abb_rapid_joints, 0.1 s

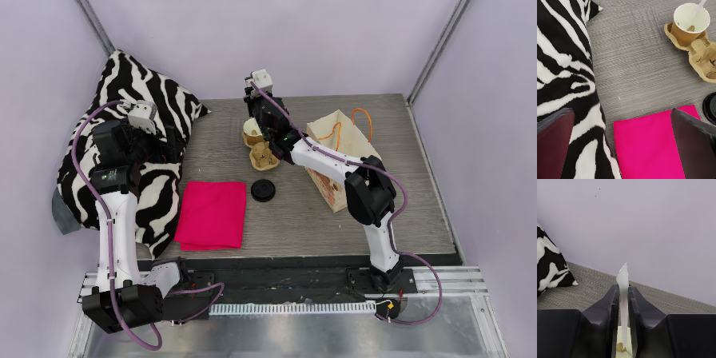R joints 43 119 99 27 24 -7, 508 73 311, 94 33 9, 33 -94 6, 8. L joints 12 61 68 -32 25 11, 329 310 308, 89 -24 -40, -26 -97 1, 86. Camera -170 9 952, 50 2 -87, -1 -100 -3
T_ROB_R: MoveAbsJ [43.3,118.7,98.5,26.5,24.2,-6.6], vmax, fine, tool0;
T_ROB_R: g_MoveTo 8.0;
T_ROB_L: MoveAbsJ [12.4,60.8,67.5,-32.1,24.8,11.0], vmax, fine, tool0;
T_ROB_L: g_MoveTo 86.4;

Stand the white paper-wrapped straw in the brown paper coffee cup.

T_ROB_R: MoveAbsJ [45.1,127.9,107.5,20.8,25.7,-12.8], vmax, fine, tool0;
T_ROB_R: g_MoveTo 5.0;
T_ROB_L: g_MoveTo 87.2;
